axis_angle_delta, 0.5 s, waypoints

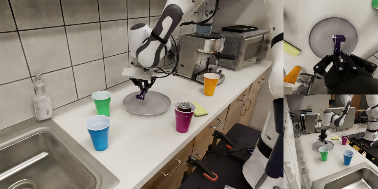R 619 -120 215, 10 -23 -97, 91 41 -1, 22. Camera 5 545 654, 61 -65 -46, -73 -69 0

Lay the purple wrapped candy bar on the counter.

position: -14.4 12.4 -1.6; rotation: 0.02 0.02 -1.00 18.4; gripper: 1.1
